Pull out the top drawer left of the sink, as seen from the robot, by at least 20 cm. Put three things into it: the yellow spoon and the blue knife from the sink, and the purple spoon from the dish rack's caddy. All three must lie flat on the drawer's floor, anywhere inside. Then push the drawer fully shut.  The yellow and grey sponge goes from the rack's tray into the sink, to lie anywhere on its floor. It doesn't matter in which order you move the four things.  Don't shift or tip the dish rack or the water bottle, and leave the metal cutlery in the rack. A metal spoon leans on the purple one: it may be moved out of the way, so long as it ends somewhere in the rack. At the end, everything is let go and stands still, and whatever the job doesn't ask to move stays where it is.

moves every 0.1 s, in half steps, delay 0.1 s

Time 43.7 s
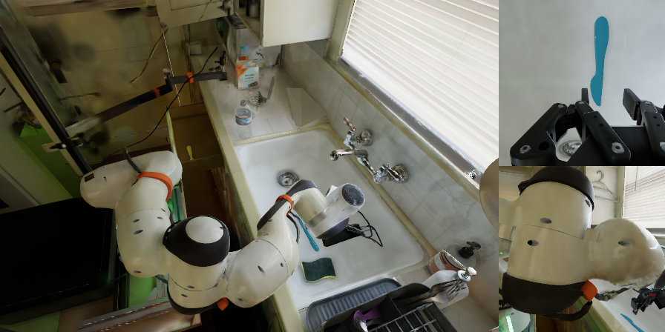C547 R568730382491596527406501467044e479630300

R501506491505496503500
R500506493505496503500
R498506499505498503500
R498502503
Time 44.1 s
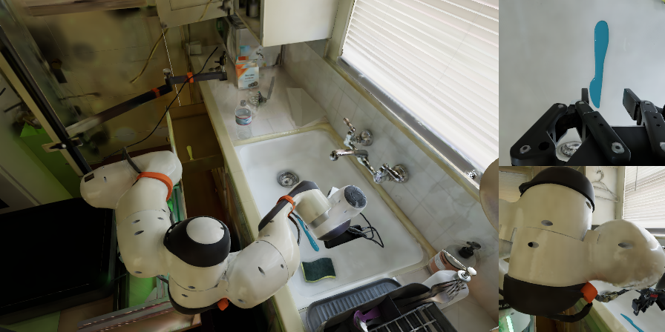C547 R568731380490596527406500465044e479631300

R499498504
R499494504
R500494500
R499496497
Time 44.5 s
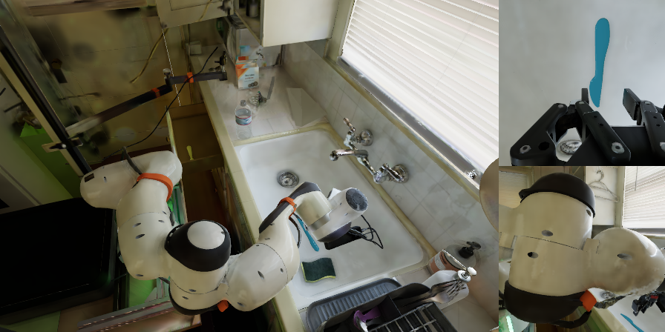C547 R568731381489595529406500465044e479633300

R499498497
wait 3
R499528494
R499556487
R501580481498502499492
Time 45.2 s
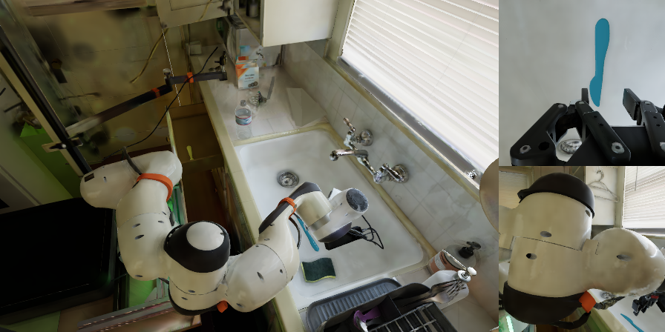C547 R567732380488595529406499465044e479634300

R509594480499502497492
R516588491502504494493e519522515
R519580504502502494500e524514521
R519560508500502493500
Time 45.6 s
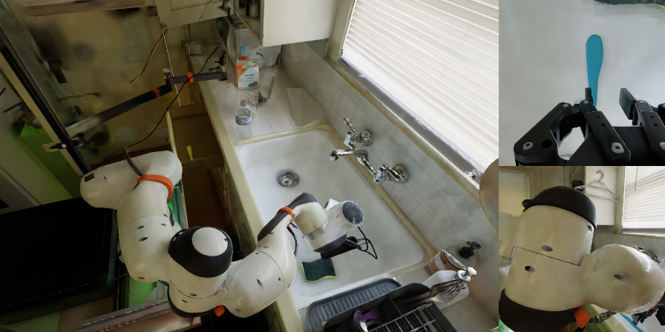C547 R565743377487594530406498466036e479638300

R520540509497500493500
R523526506497500493500
R521522502499500494500
R520520499499502494500e519482518
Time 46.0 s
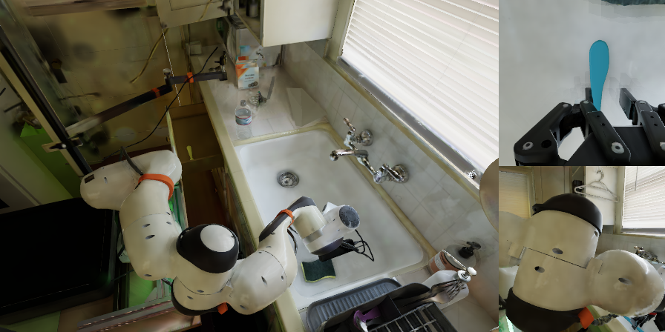C547 R566749378487595530406498465036e481639301

R517520500499502494500e519480518
R514516500
R515510496
R516504494496500495500
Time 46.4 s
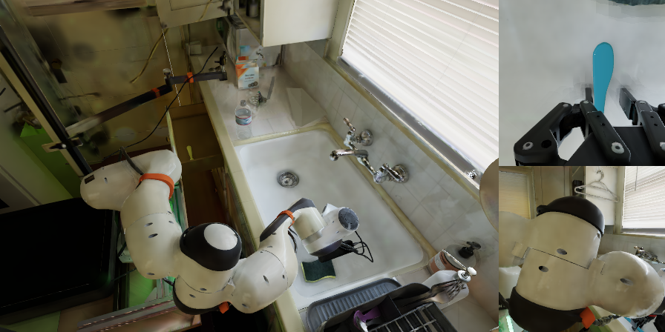C547 R566751379487594531406499466036e482639302

R515502493496500495500
R510502492
R506500495
R502498497498500499464
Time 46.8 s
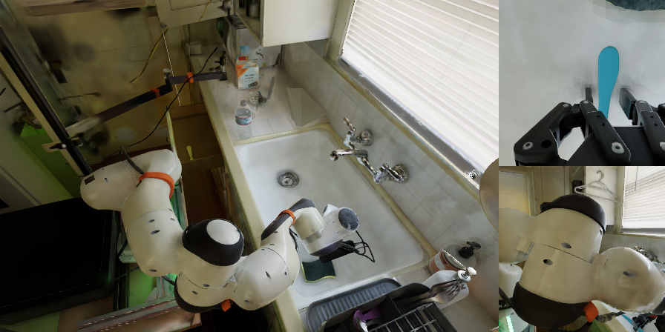C547 R568751379489595530406500466036e483638303

R498498499498500499464
R497500501500500500466
R494502501502500501477
R495502504502500501487
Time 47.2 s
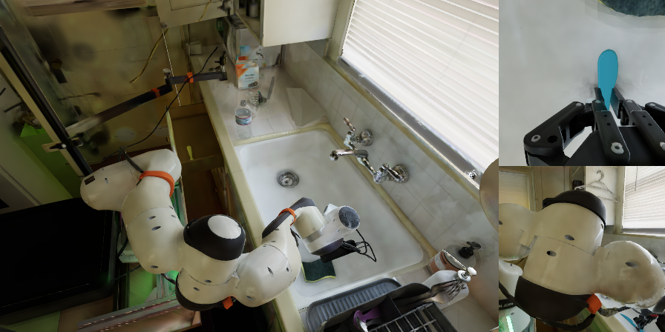C547 R569751378490595529406500466012e484636304

R495502504502500501488e500498500
R495478504502500501488
R496456502502500501488
R500420493
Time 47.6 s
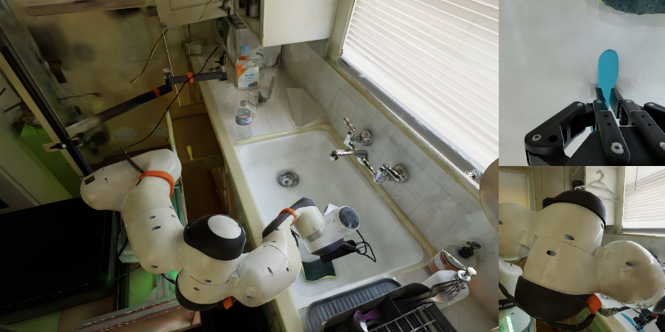C547 R568750378489595529406500466011e484635304

R502388482
R497388476
R490402472
R484436477
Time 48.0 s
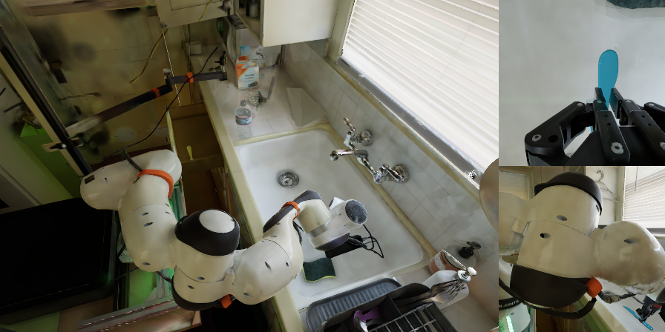C547 R571738378491595531406502467011e482629303

R481466485
R481484492
R485490494
R486490493
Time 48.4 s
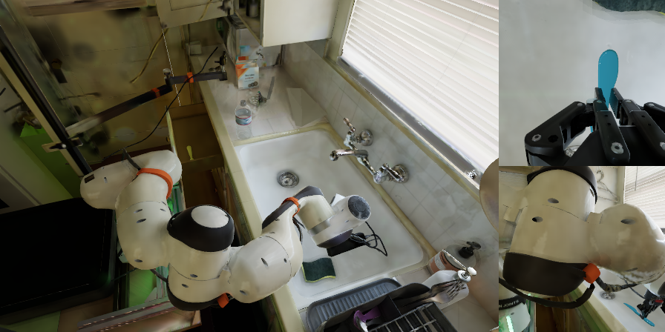C547 R571733376491595530406502467011e481625302

R488490492
R490488493
R495490497
R498494499
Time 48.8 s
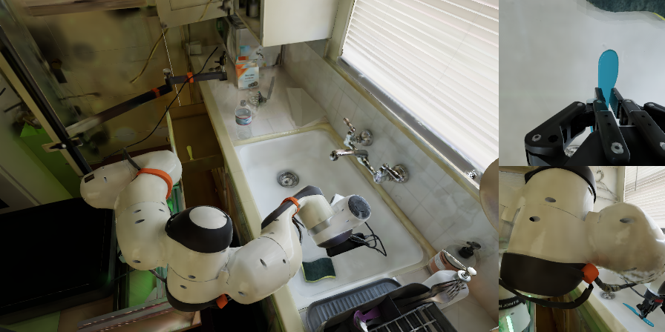C547 R569732375489595529406500466011e480625301

hold
hold
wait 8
R485492519504498498490
R468480536508496496490
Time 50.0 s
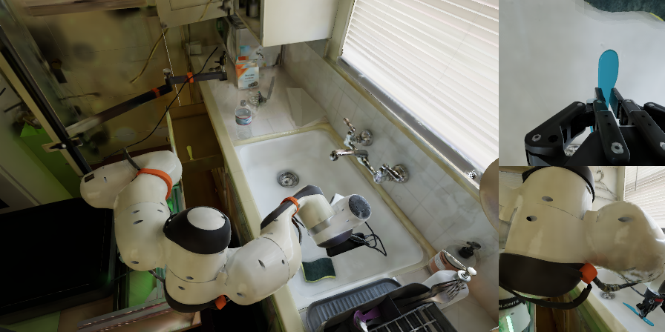C547 R569731375489595529406500466011e479625301

R435460567513492492490
R410442589519488486490
R392430605523488484490
R378426611522488481490
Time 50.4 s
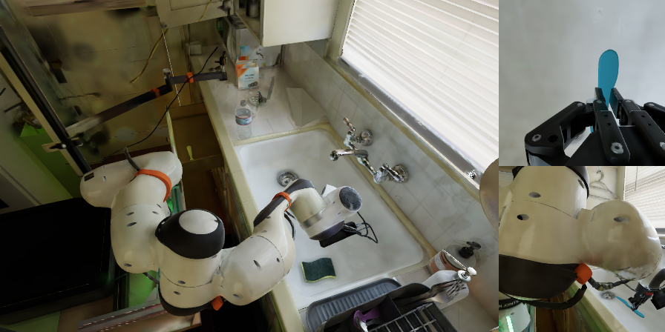C547 R560726386489593535408504460011e476624298

R374424610524488480490e429490454
R373424612522488479490e433496459
R373422615522490481490
R376422618524492483490
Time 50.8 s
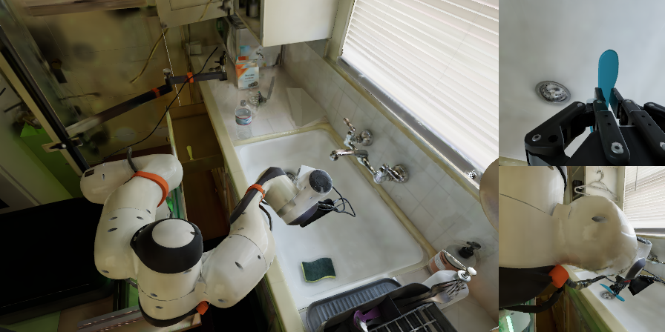C547 R542715403491589545413516453011e468622293

R376424621523494484490
R376426621520494485490
R374430620515498489490
R374432620514500490490e513490509
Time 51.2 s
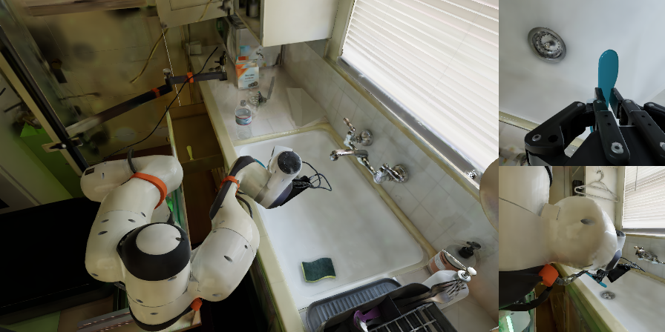C547 R522705421493585553418526449011e465622291

R374438620510502492490e531484521
R375442623506502495490
R374442627505504496490
R376444628504504498490
